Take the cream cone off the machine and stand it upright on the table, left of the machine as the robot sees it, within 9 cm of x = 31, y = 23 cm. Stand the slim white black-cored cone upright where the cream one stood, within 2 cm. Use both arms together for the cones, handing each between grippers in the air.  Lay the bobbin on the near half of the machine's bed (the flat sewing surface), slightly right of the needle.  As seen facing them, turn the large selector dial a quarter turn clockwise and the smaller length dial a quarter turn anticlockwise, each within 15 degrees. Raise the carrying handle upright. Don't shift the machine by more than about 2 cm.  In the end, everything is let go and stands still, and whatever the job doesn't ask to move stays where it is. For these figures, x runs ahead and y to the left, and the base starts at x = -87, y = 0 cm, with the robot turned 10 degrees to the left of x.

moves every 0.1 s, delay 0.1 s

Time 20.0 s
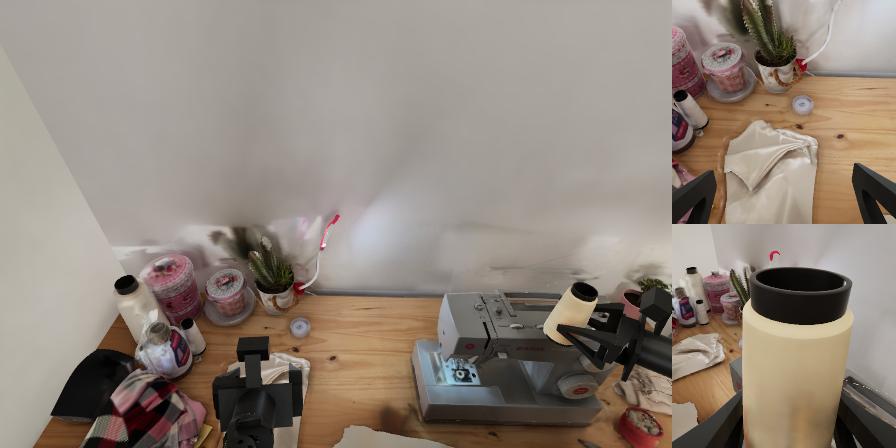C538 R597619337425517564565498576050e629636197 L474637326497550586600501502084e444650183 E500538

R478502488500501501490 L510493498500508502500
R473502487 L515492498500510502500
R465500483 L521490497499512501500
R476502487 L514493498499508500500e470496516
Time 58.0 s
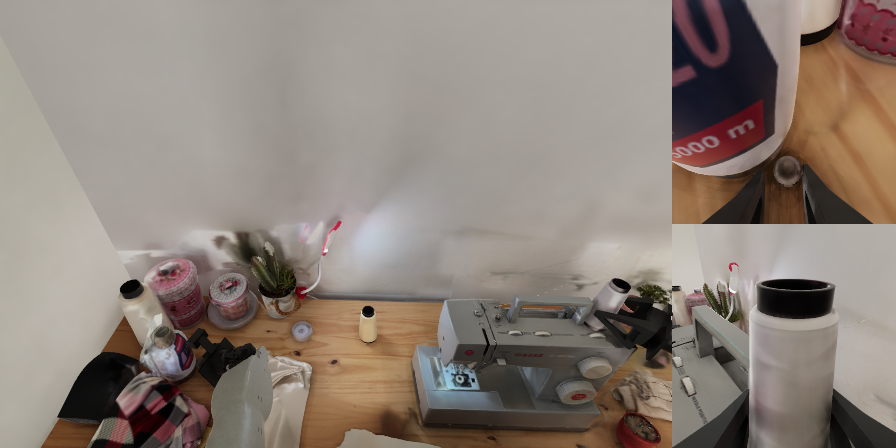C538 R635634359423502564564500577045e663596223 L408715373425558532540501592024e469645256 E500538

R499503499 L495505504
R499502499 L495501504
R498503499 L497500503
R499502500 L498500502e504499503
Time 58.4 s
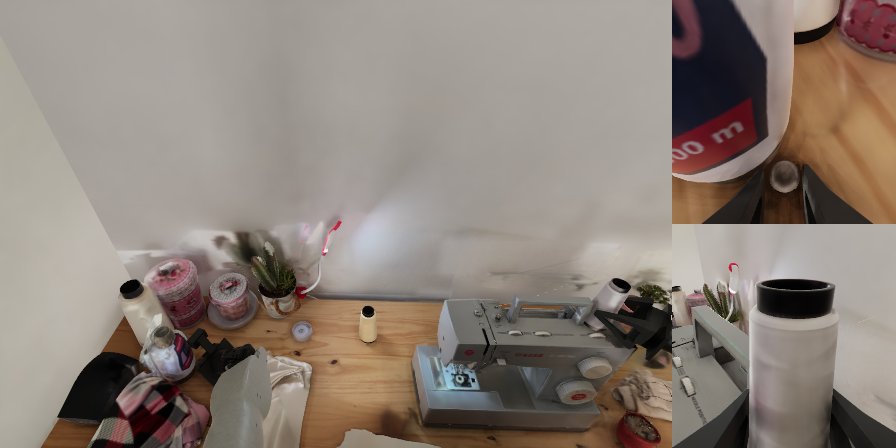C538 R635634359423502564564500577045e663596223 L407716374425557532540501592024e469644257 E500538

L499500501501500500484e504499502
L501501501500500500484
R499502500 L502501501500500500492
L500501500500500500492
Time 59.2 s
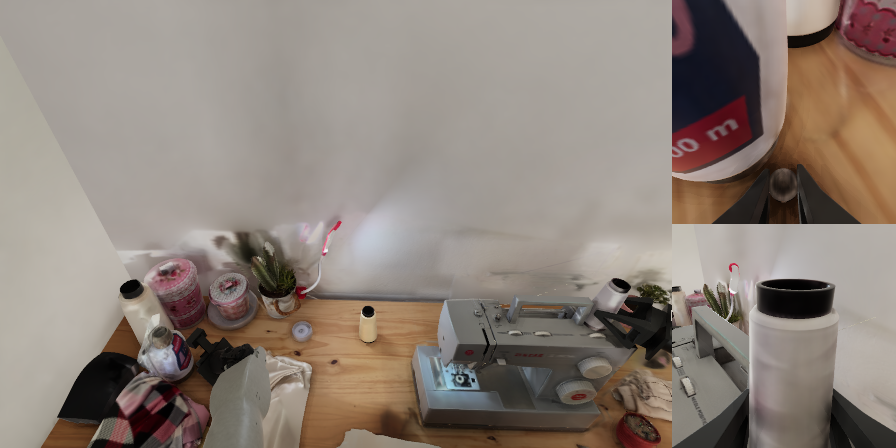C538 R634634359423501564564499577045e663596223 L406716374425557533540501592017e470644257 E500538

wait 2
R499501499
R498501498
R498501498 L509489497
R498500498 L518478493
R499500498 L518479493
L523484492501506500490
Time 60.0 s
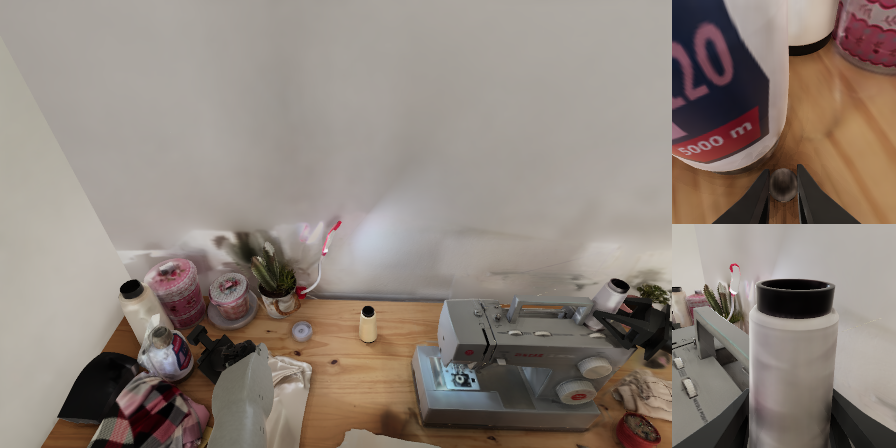C538 R634634359423501564564499577045e663596223 L411709373425557533540499592017e473646252 E500538

L525483489500512500490
L516488489500509501490
R501500499501500500528 L517492488500511501490e506510469
R501500499501500500528 L524488490500516501490
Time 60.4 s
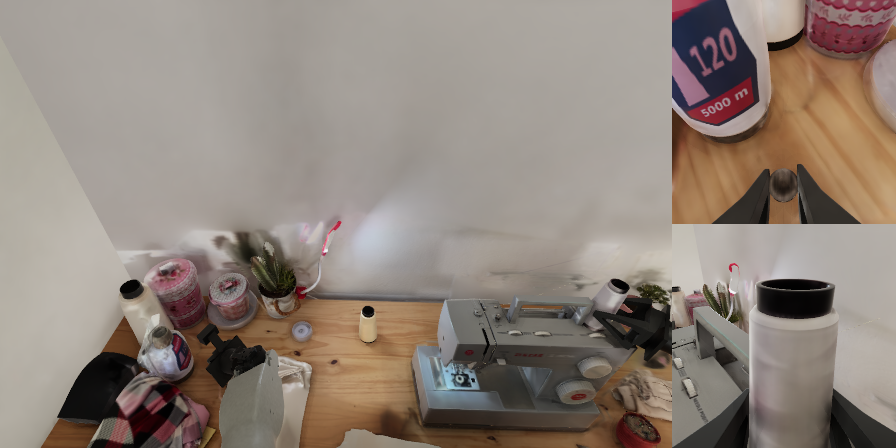C538 R634634359423501564564499577059e664595222 L421703370432557546556500583017e476650238 E500538

R500501500500500500521 L529480489501519501490
L530486486500519501490
R510498493498500498500 L525487485500519501490
R519496485497500495500 L522485485501519502490e471509460
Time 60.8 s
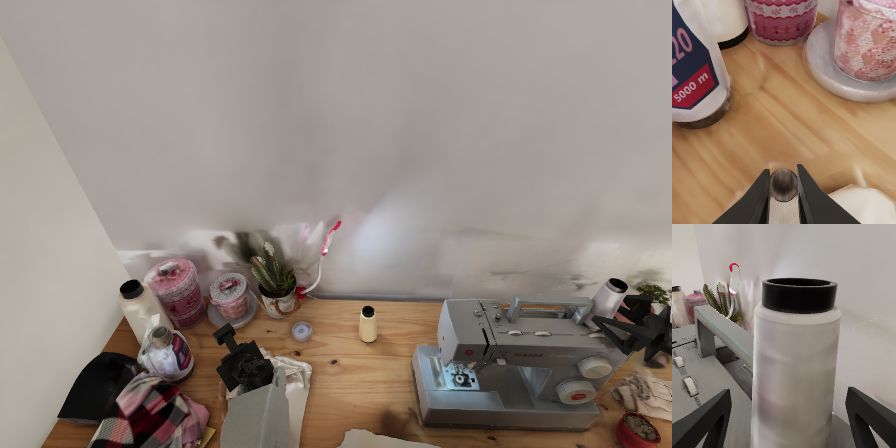C538 R634634358423502564564499577071e665593221 L434698367446557562575499566017e474653226 E500538

R526498479495500493500 L523483486501518502490e465507463
R528496480495500493500 L523484488501519502490
R526496480495500494500 L524485488500519502490
R523498479495500494500 L526485488500519501490
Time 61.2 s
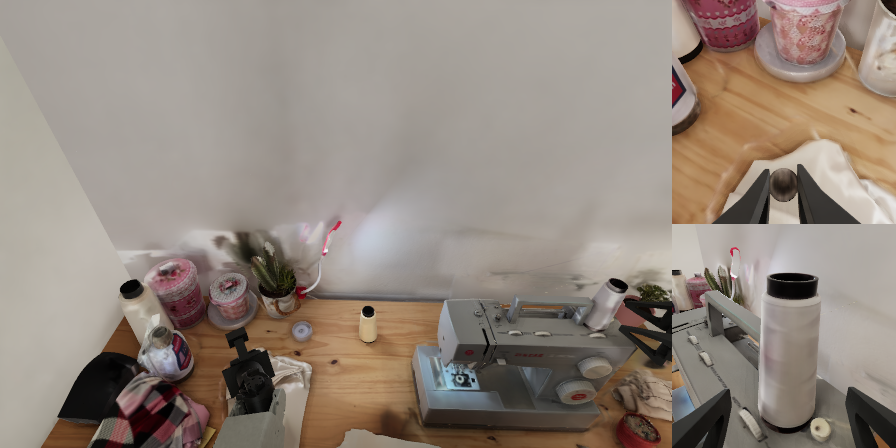C538 R645632349424513564564499577071e670580218 L447690362466555576591500541017e462654212 E500538

R513501486497499496500 L528486488501519501490
R505502495 L528487488501519501490
L528490488500519501490
R498502500 L528490489501519501490
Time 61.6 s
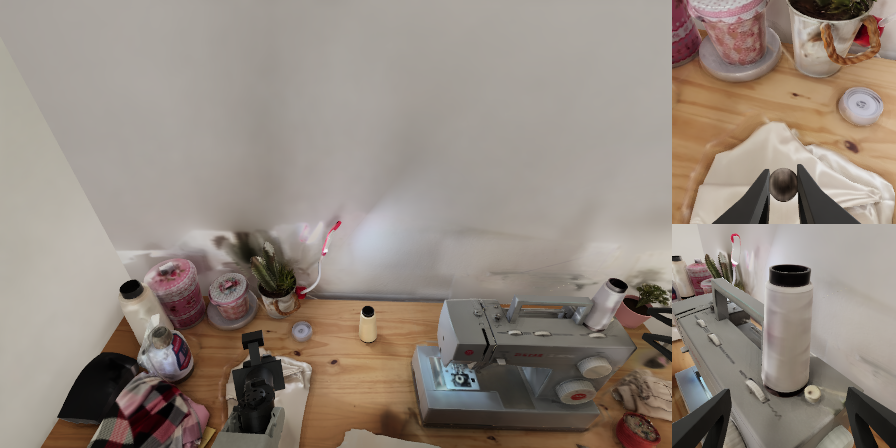C538 R648632347424517563564499577071e672573217 L460685358488554583599500515017e452654205 E500538

L529491490501514501490
L530493489501509501490
L533494490501507500490
L535495490501506500490
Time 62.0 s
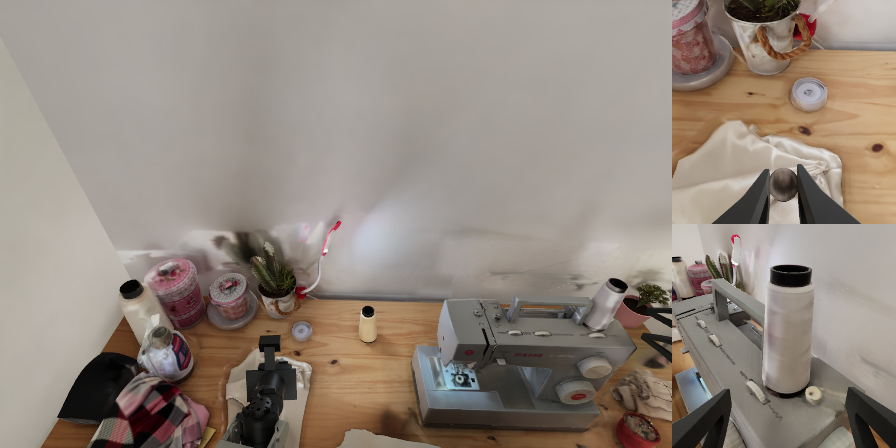C538 R648632347424516563564499577071e672574217 L473682354499553585600500501017e448653202 E500538

L534496490501505500490
L535496490501505500490
L523498493501503500490
L522499494501503500490
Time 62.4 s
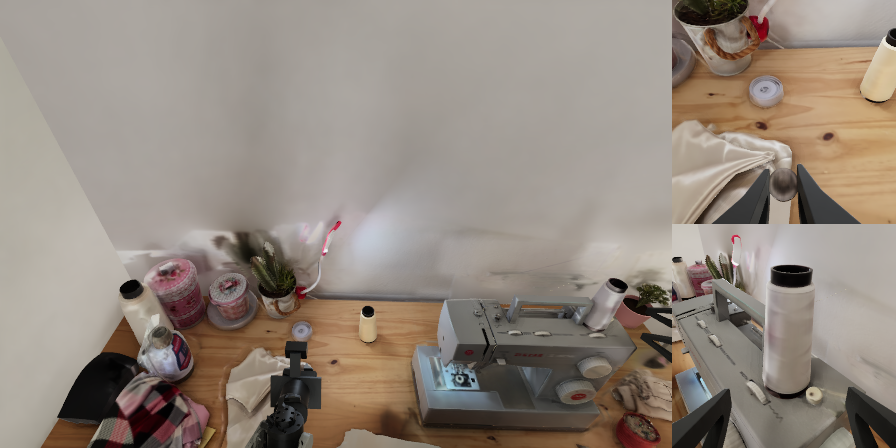C538 R648632347424516563564499577071e672574217 L485681350505553585600499494017e450653200 E500538

L527500493501504501490
L535499492501505500490
L524499494501503499490
L522499495501502500490
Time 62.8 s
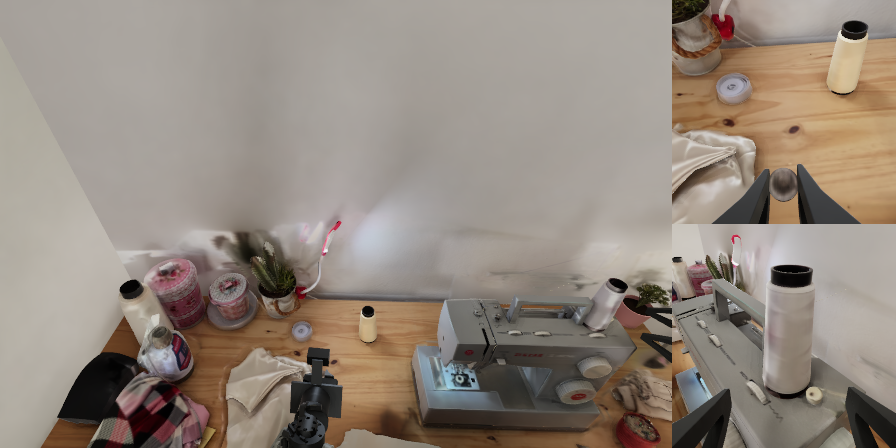C538 R648632347424516563564499577071e672574217 L497681347510552585599499489017e452653199 E500538

L527500494502503501490
L535501491501505500490
L525501494501503499490
L522501495501503500490e511501498
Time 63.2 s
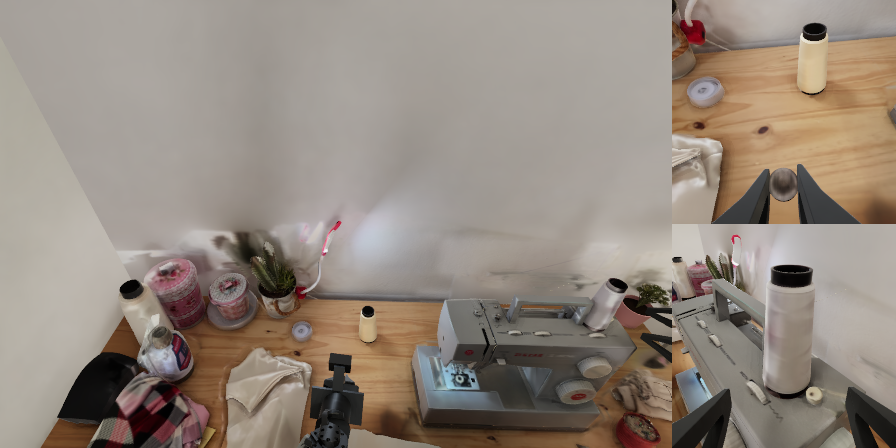C538 R648632347424516563564499577071e672574217 L508681344514551585599499485017e455654199 E500538

L527501494501504501490
L535502491500505500490
L527501493500503499490
L523501495501503500490
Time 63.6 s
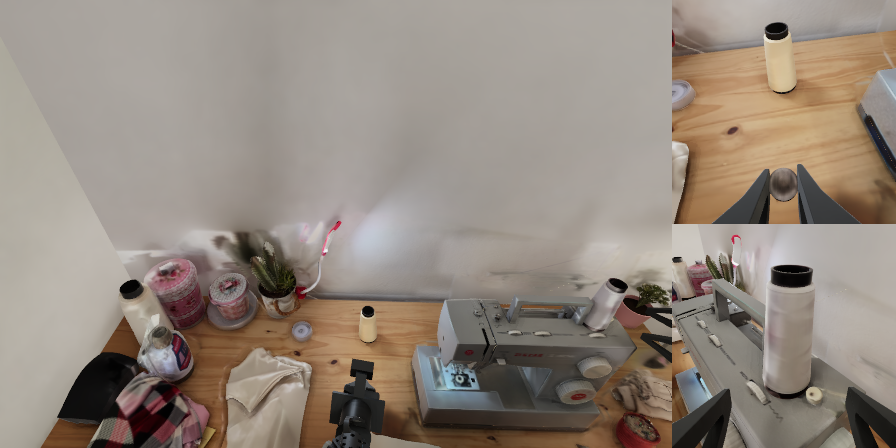C538 R648632347424516563564499577071e672574217 L519681341519550584598499479017e458654199 E500538

Re500501499 L512500499e498501504
Re500501499 L506502499e489502507
L513501497501502500490
Re500501499 L509501498e491502508
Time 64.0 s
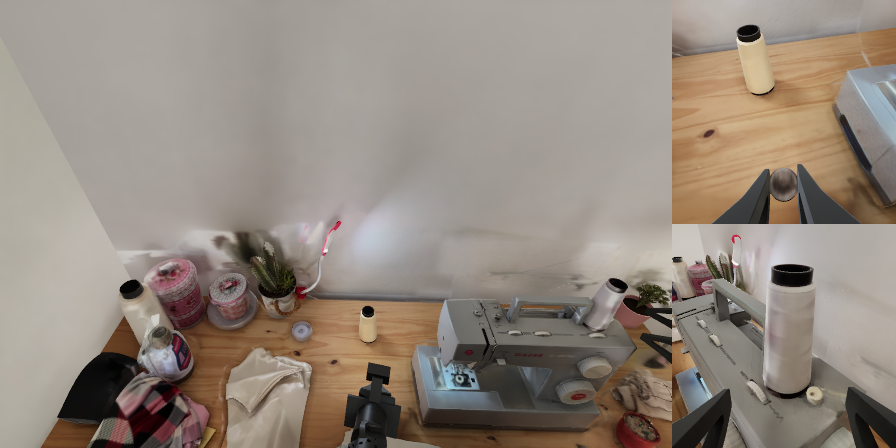C538 R648632347424516563564499577071e672574217 L523681340520549585597499477017e458654200 E500538

L519502496501502500490
L516500497
Re500500499 L505501499e495501506
Re500500499 Le487501509
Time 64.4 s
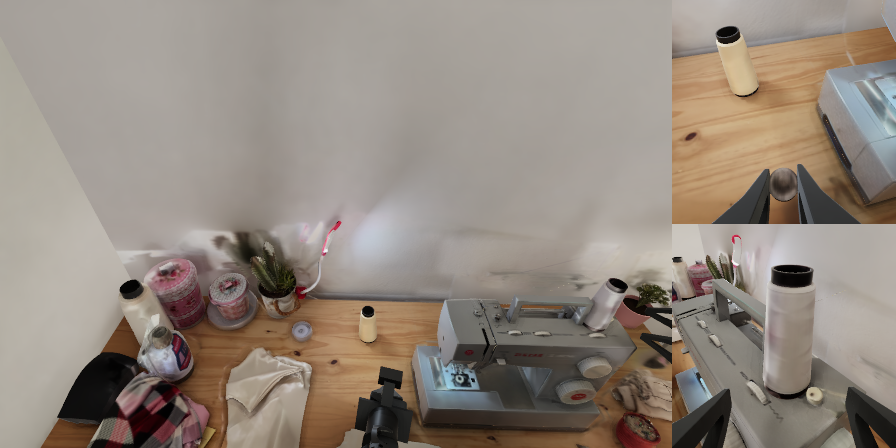C538 R648632347424516563564499577071e672574217 L530681339522549584597499475017e457654203 E500538

L512501499501502501490
Re500500499 L511500499e493501510
L522501495500503500490
Re500501499 L514500497e496501509
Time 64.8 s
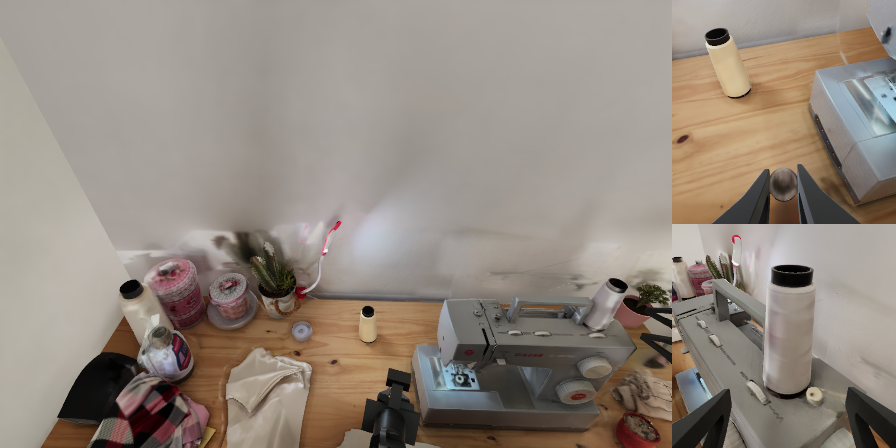C538 R648632347424516563564499577071e672574217 L536681337525548584596500472017e454654206 E500538

Re500501499 L505501500e490501511
L513500498501502500490
L511502499
Re500500499 L505502500e497501507
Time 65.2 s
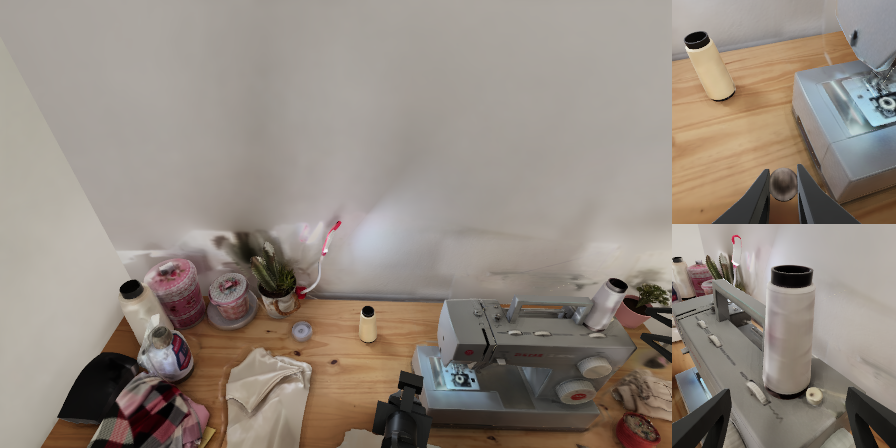C538 R648632347424516563564499577071e672574217 L540681336526548584595500470017e454654209 E500538

L517500496501502500490
Re500500499 L513500498e497501510
L520502496501502500490
Re500500499 L514500498e498501511
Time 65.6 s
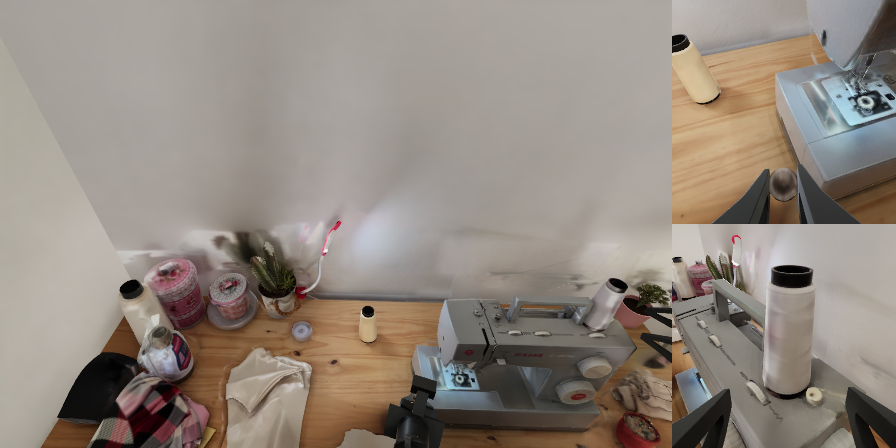C538 R648632347424516563564499577071e672574217 L547681334529547583595500467017e454654212 E500538

L520502496500503500490
L515500498
Re500501499 L505501501e498501508
L515501497501502500490
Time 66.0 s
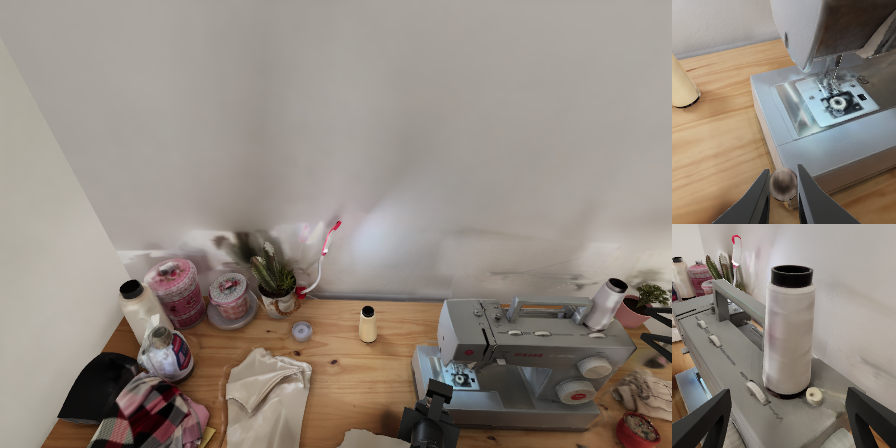C538 R648632347424516563564499577071e672574217 L552681333531547583594500465017e455654215 E500538

Re500501499 L513501498e499500511
L521502495500502500490
Re500500499 L514500498e500500512
L521501496501503500490
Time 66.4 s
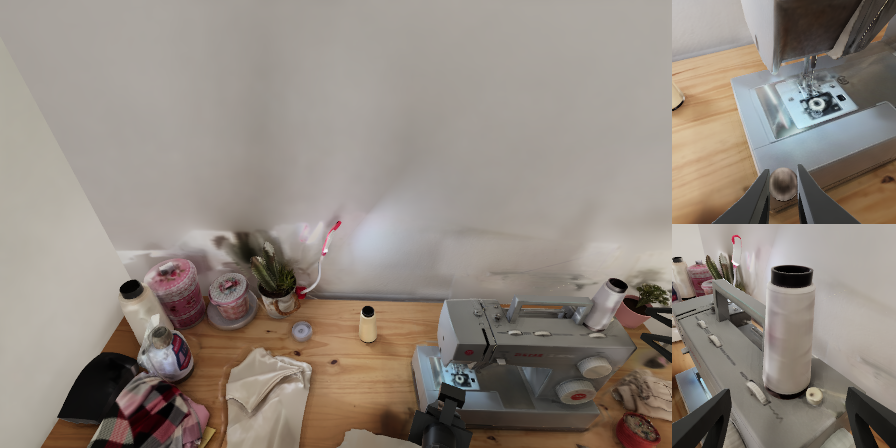C538 R648632347424516563564499577071e672574217 L559682331533547582593500463017e456654218 E500538

L516499498501503500490
L520503499501503500490
Re500501499 L515502499e505500509
L524503497501504500490
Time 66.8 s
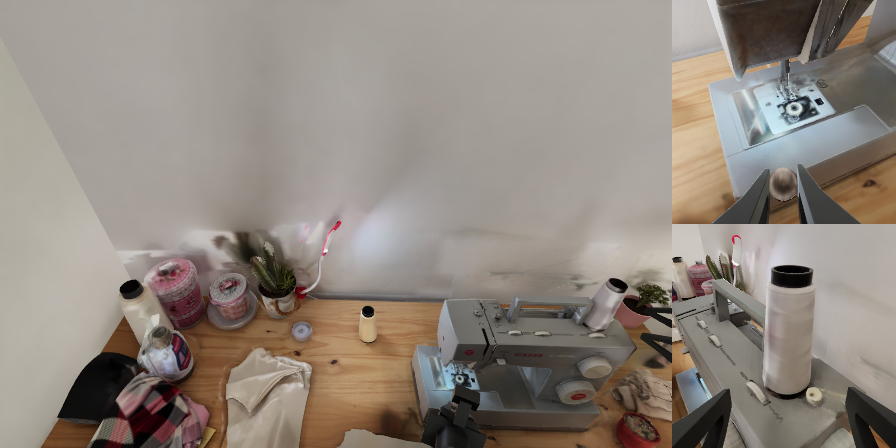C538 R648632347424516563564499577071e672574217 L567682329537546581591501458017e459654222 E500538

L530501499502505500490
L521502501501503500490
L521505509
L524511515
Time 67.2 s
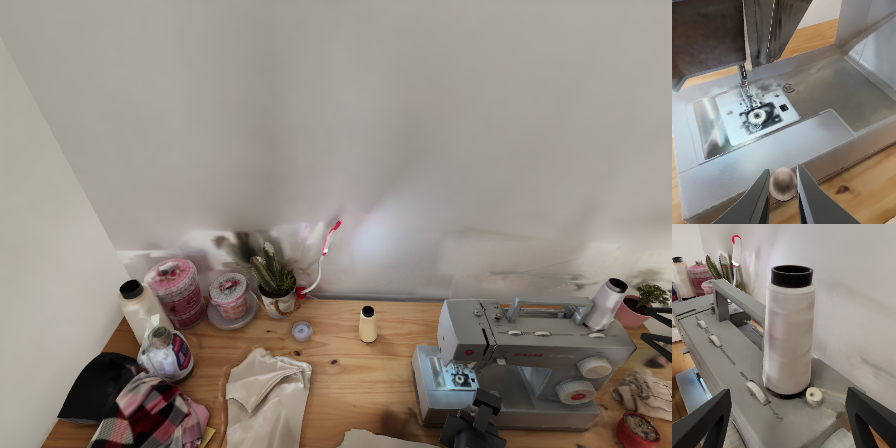C538 R648632347424516563564499577071e672574217 L575683330540545580589500455017e464653226 E500538

L525516518
L519506513
L513505512
L509507512
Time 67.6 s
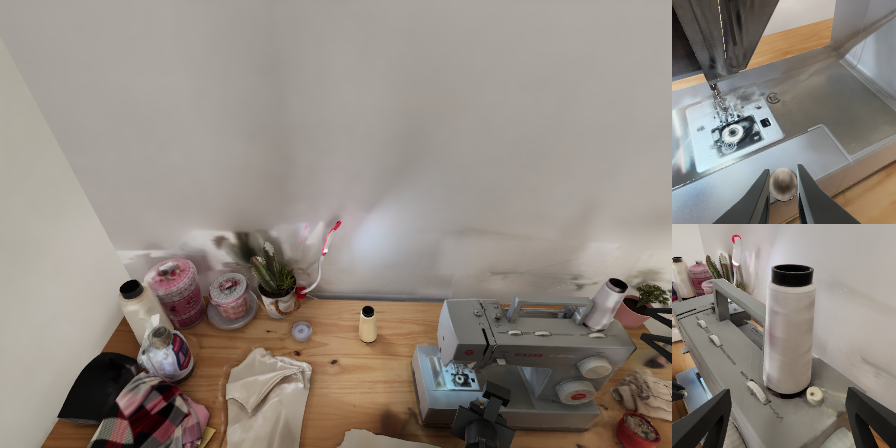C538 R648632347424516563564499577071e672574217 L583687336540545580589500455017e471652231 E500538

L505512512e504497516
L505508511e502498516
L504505511
L501505509
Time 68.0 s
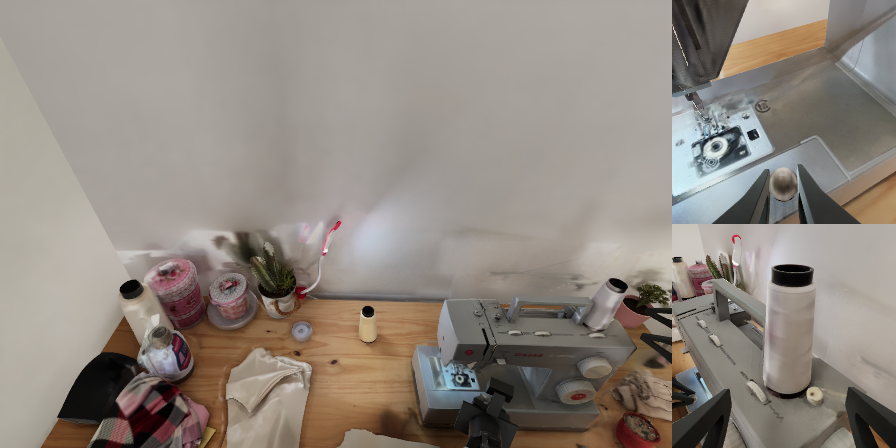C538 R648632347424516563564499577071e672574217 L585690340540545580589501455017e474651235 E500538

L502506504
L502507502
L501509501
L501508501e497499508
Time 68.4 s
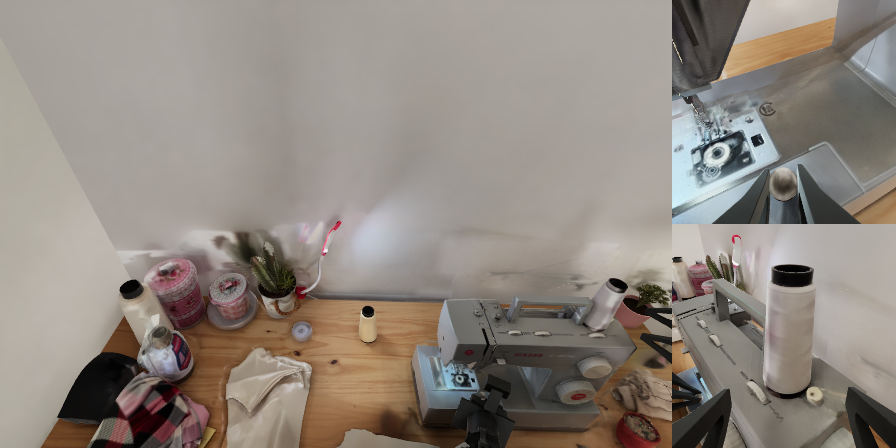C538 R648632347424516563564499577071e672574217 L585693341540545580589501455017e475651237 E500538

L501505501e496500507
L499502502
L497501503
L498502501
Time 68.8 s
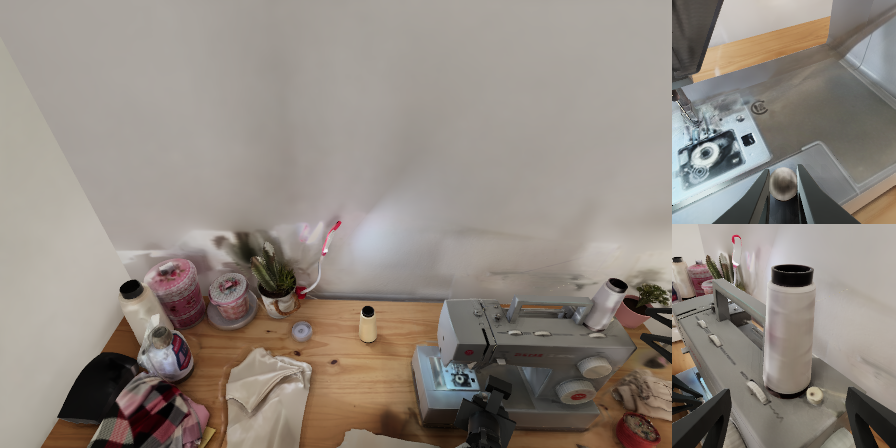C538 R648632347424516563564499577071e672574217 L587693341541545579589500454017e475650239 E500538

L498502500
L498502500
L498502500
hold
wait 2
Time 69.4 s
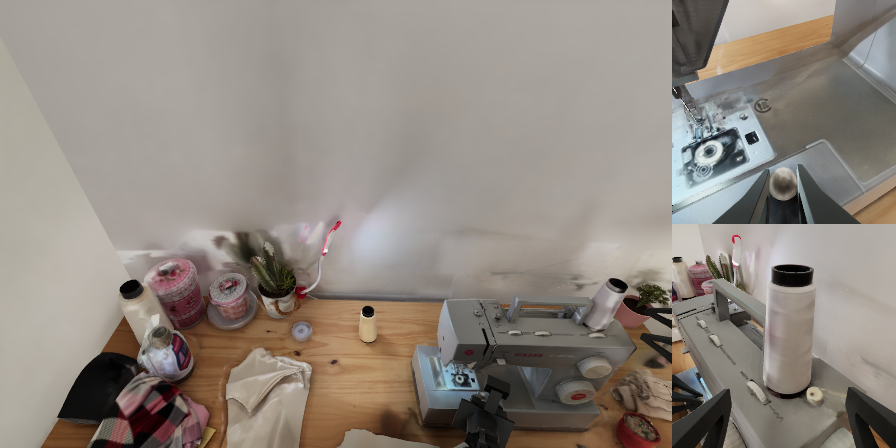C538 R648632347424516563564499577071e672573216 L586694341541545580589500454017e474650239 E500538

hold
R502503494502503499500 L500501500500501500520
R502504490503505498500 L500501500500501500520
R504509481503508496500 L500501500500500500515
R506510473506511495505
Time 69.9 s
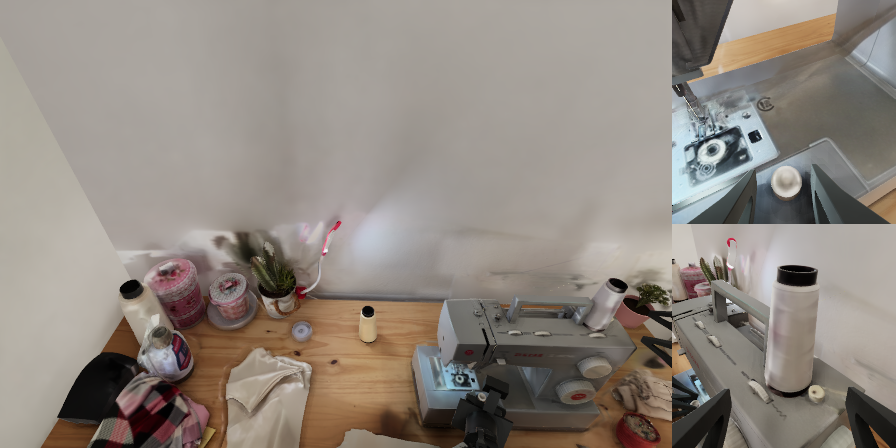C538 R648632344428514568568494573071e673566216 L585694342540545580589501454035e474650239 E500538

R506513465508514494505e505435511
R505516461509516493505e503445510 L497495492e489502501
R503515460510517493500e502471493 L493489485e483504496
R499515466511516493500e501499477 L489486482
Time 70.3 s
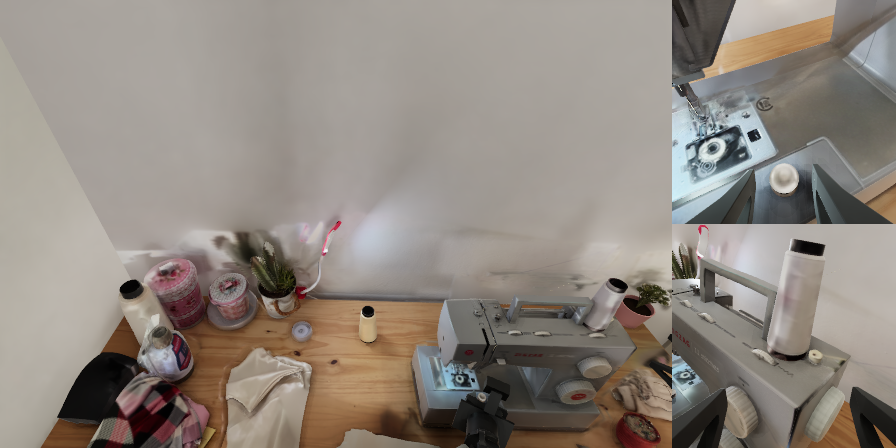C538 R649641330442514580579484560077e675551217 L585690338541544580589501454035e470651237 E500538

R498514473515519493500e501513471 L485487483
R495518476518523489500e500521474 L482490481
R489531470519526484500e500526477 L480490482
R481541469519527482500e499534482 L472490485501500500500
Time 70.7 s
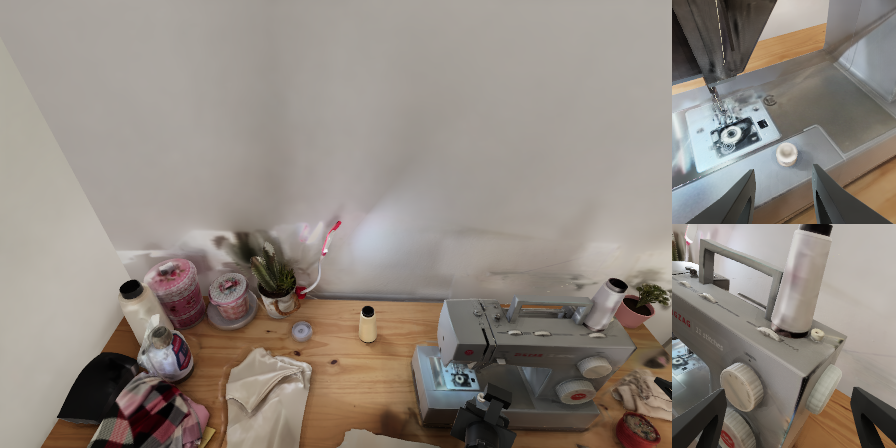C538 R652643329451514586583475550077e675551215 L578684332541544580589500454035e461652233 E500538

R473544471519527481500e498541487 L467491486
R469540475519524482500e497543492 L467493489
R467538480518522482500e496546498 L466494490
R466536485517520482500e494549502 L466492488e470501481
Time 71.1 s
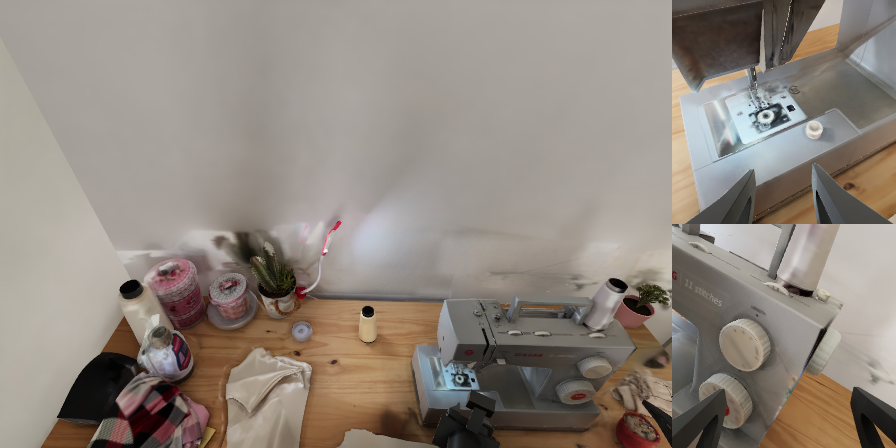C538 R649654323467513594585461535077e675557213 L567681328541543580589501454035e451653229 E500538

R466532489516518483500e493549506 L468491488501500500500e471500480
R467530494514516484500e492549509 L467493486
R469526500513514485500e491549511 L467493486
R473521505511512487500e490545511 L468492487500501500500
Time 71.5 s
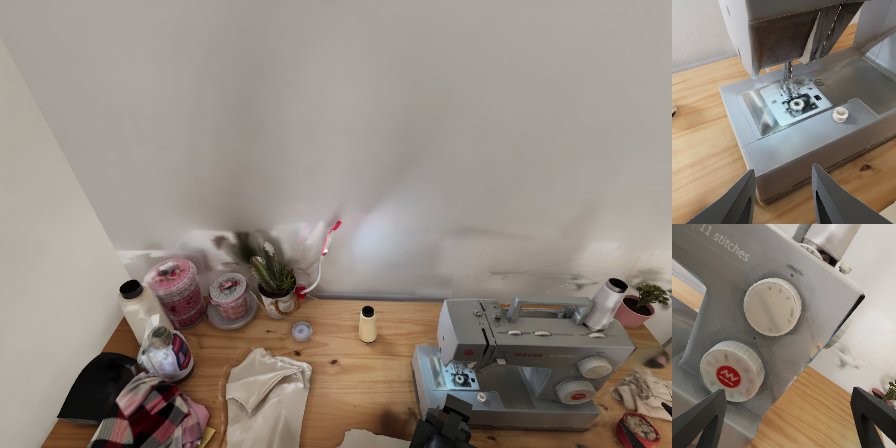C538 R642666318487506599580442514077e673570213 L555676324541542581589501454035e440652223 E500538

R475525509506508491507 L470492490
R483527508502506494507 L474495490500500499500
R493526504501506495500 L479496491
R496525496500505496500e489531486 L487499493
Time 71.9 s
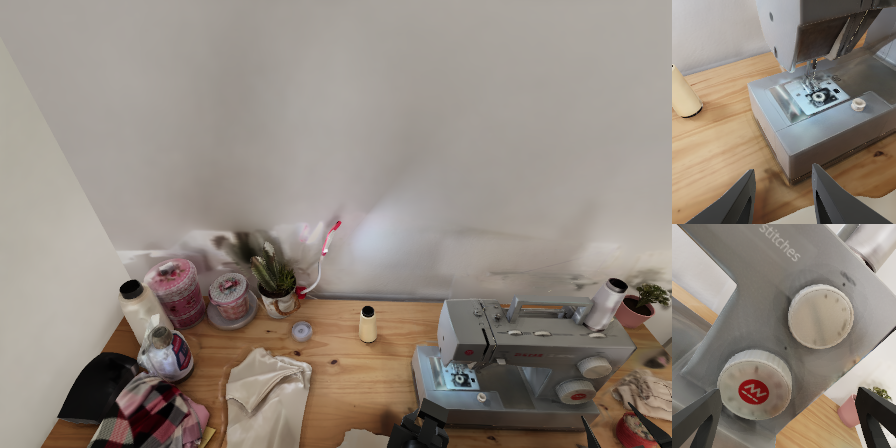C538 R634671324495499600576435503083e669585215 L544673321541541581589502455035e430650220 E500538

R496527495499505496507e488531487 L495500496
R492527496498504497506e488530489
R493524496498503498500
R495517498
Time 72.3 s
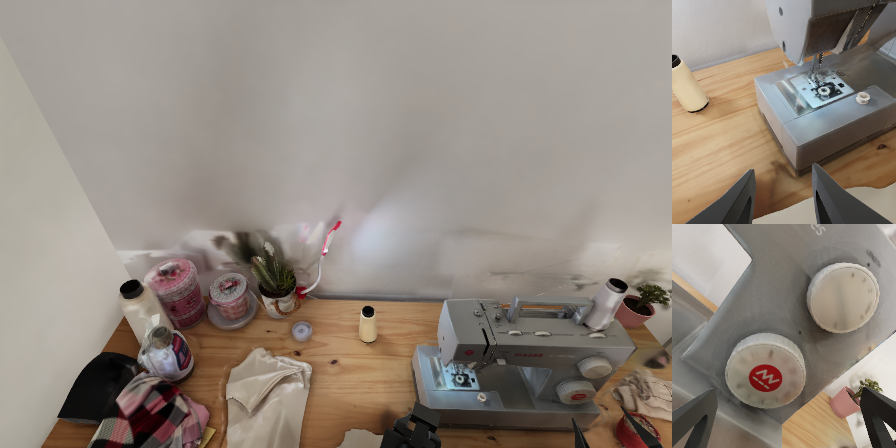C538 R631680323501501600573432500089e665594211 L542673320541542581589501455035e427649218 E500538

R499509502500501498500
R500506504e493515491
R500506505501502498500e491517488
R498511500e490519487
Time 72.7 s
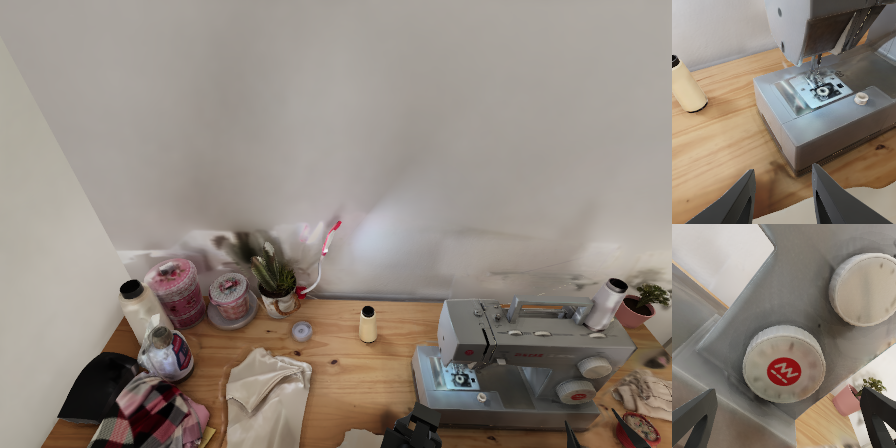C538 R632679328503497600571429496089e662599209 L542672320541542581589501454035e428649218 E500538

R495518492
R496513493
R500503499
R503498503
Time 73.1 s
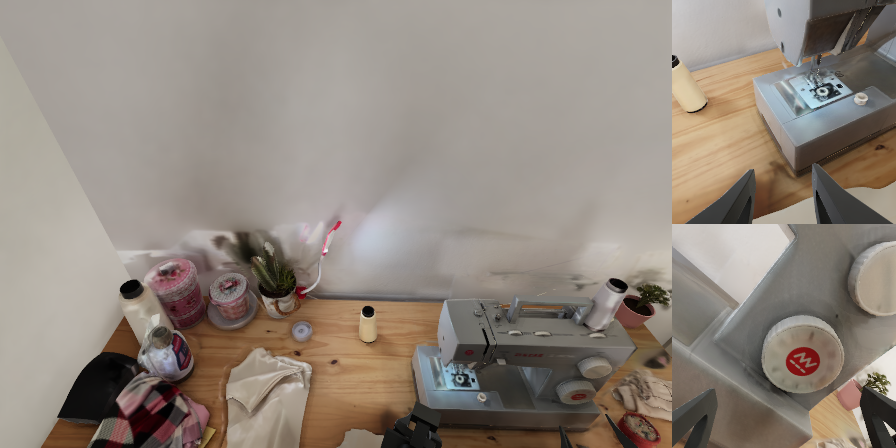C538 R630684324502501600572430499089e660602207 L542672320541542581589501454035e428649218 E500538

R504499502
R503500501
R502500501
hold
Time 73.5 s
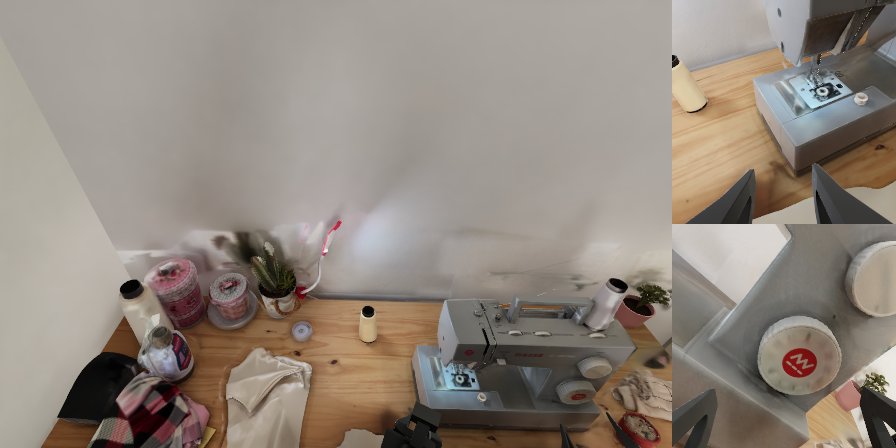C538 R630684325503500600571430498089e660602207 L542672320541542581589501454035e428649218 E500538

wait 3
R505500512
R509499524
R509497530
R504496529e489519499
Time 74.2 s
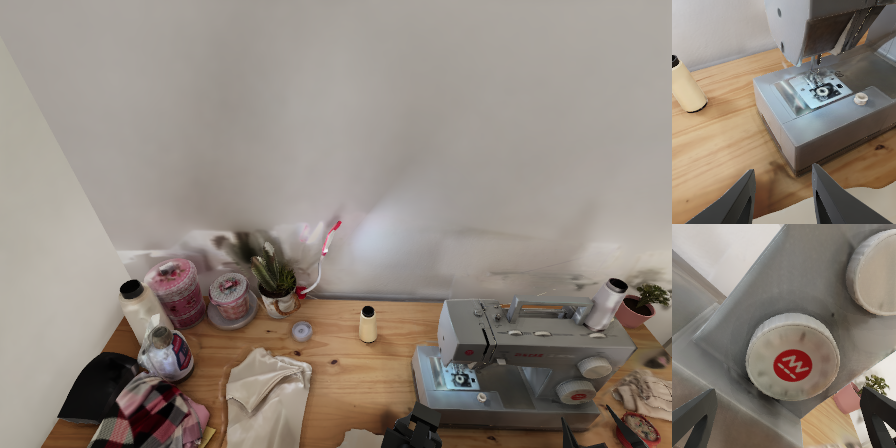C538 R634682334502500600570428499089e659605209 L543672320541542581589501454035e428649218 E500538

R499500522e487521495
R499506512
R499508504
R500503503
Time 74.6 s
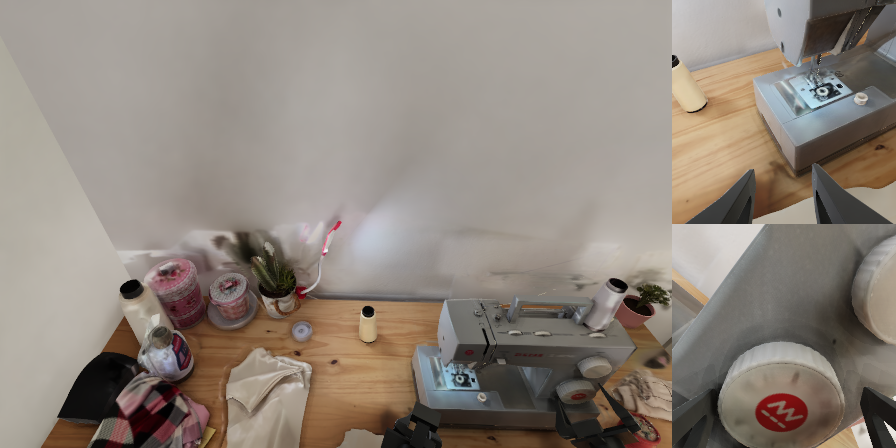C538 R634683339502500600571429498089e656609209 L543672320541542581589501454035e428649218 E500538

R499501501500500500469
R499501501500500500469
R500501500500501500482
R500501500500501500487
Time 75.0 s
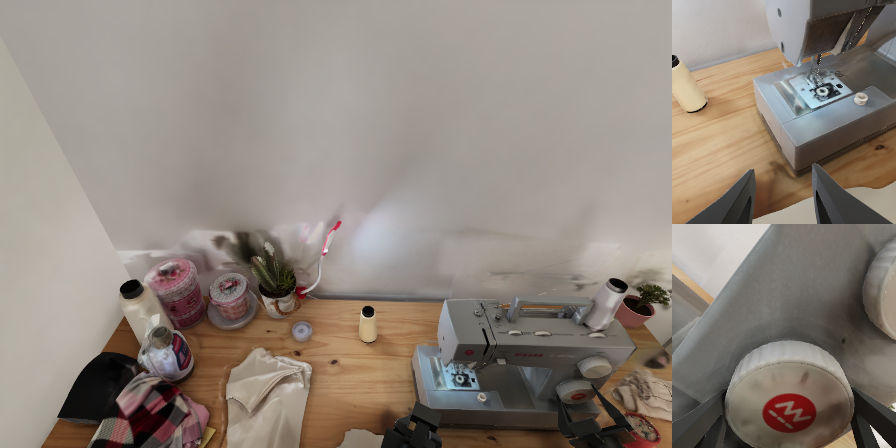C538 R633683339502501600570429499072e656609209 L543672320541542581589501454035e428649218 E500538

R500501500500501501487
R501501500500501501487
R501501500500501513490
R501501500501501525490
R500500500502500539490e492511488
R500501500502500548490e491512487
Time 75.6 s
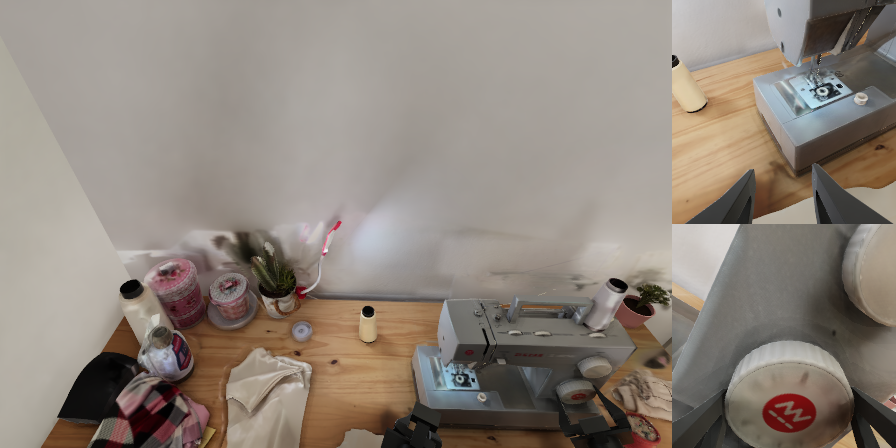C538 R633683339502501600590456499072e655610208 L543672320541542581589501454035e428649218 E500538

R500502499502501553490
R500500499503500557490
R501500499503501563490e484519480
R502499499504501570490e474528472
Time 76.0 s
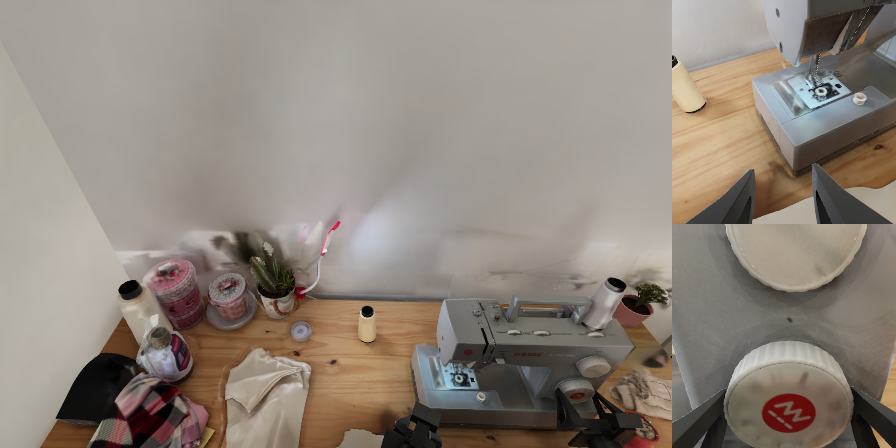C538 R633683339502501600599516498072e652614203 L543672320541542581589501454035e428649218 E500538

R502499498504502567490e470531469
R503499497504502564490e469531470
R503499496504502548490e475524477
R503499496504502532490e482517484
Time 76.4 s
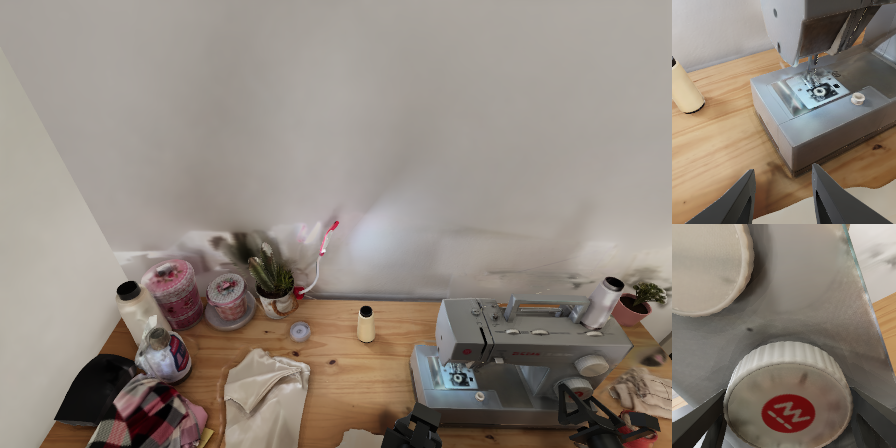C538 R633683340501501600580561499072e647619199 L543672320541542581589501454035e428649218 E500538

R503499497503502514519e491509492
R502500497502502503519
R502498499501500499515
hold
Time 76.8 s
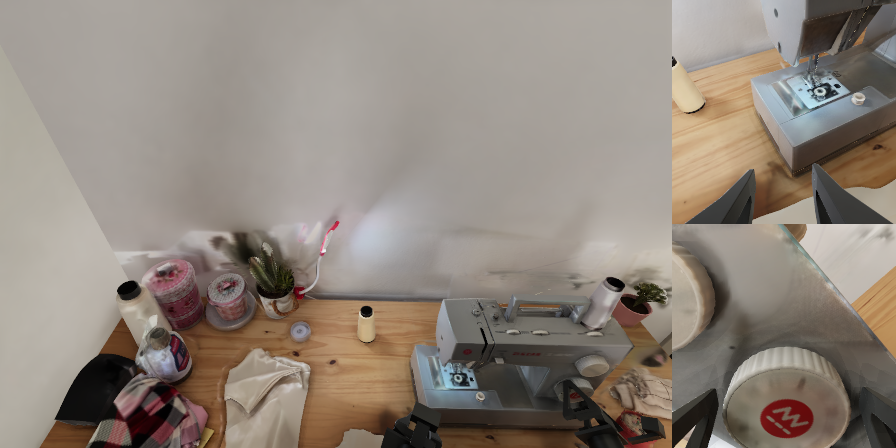C538 R634682340504499600571571498089e644622196 L543672320541542581589501454035e428649218 E500538

hold
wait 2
R499500487
R499500475
R498491472
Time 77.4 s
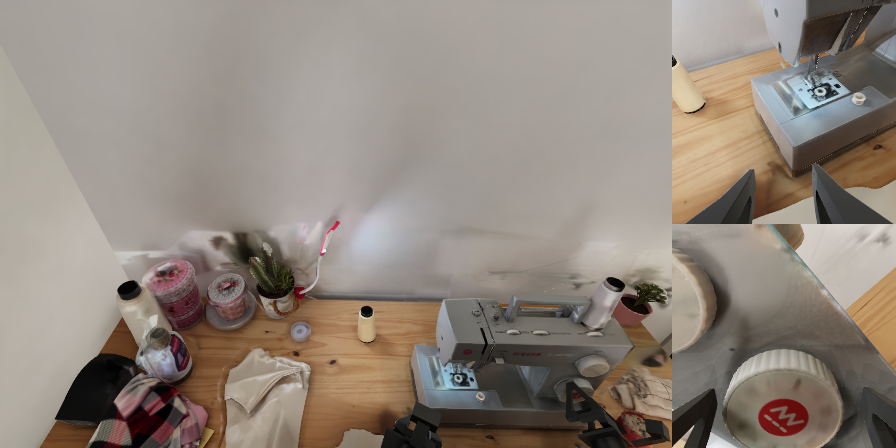C538 R635682336504498600572570498089e645620193 L542672320541542581589501454035e428649218 E500538

R498479477e511482476
R498462489500500500494e513478481
R499457495500500500494
R496460498500498500493
